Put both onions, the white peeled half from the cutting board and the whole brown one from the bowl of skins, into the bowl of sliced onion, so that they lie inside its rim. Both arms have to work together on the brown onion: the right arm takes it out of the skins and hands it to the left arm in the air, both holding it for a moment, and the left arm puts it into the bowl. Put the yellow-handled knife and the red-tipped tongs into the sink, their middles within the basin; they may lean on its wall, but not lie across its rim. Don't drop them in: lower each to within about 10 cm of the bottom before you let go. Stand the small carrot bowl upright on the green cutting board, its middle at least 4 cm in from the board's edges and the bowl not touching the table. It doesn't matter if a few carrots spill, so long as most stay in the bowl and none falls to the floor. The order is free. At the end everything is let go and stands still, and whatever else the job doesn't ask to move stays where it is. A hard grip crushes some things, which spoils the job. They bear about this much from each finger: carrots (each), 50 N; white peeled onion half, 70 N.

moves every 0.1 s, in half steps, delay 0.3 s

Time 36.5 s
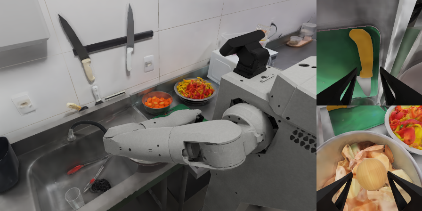C538 R641701533438576483475500597088e720649444 L540723445485599505416490447055e458655384

R496500502500500500460 L499508497497498501460e507516490
R498496503502502501460 L501502498500500500460e506514492
R501498503502502501460 L505504496500500500468
R499500502500500500460 L503502495498500499468
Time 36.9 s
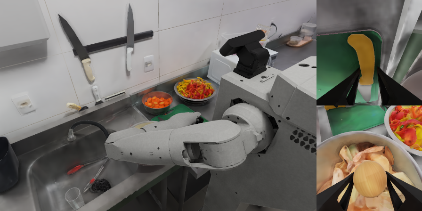C538 R639702533438576484475500597075e720650444 L540727444485599503416489447038e459660382

R501498503500500500460 L502502497498500499468
R499472502 L512482479
R498446499 L523462463
R492422494499496504490 L527432460504500498490
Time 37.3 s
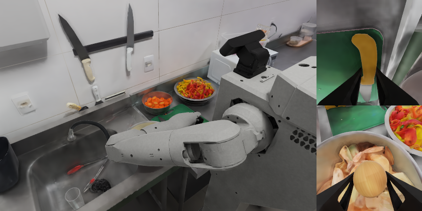C538 R639702533438577484474500597074e720649444 L540727444485599503416489447033e460661381

R483418489499494509490 L521412473509500497490
R478414483497490512490 L508388491522494493490
R474406482495488514490 L503376499530490491490
R483442489497492508490e503482509 L498424499521494495490
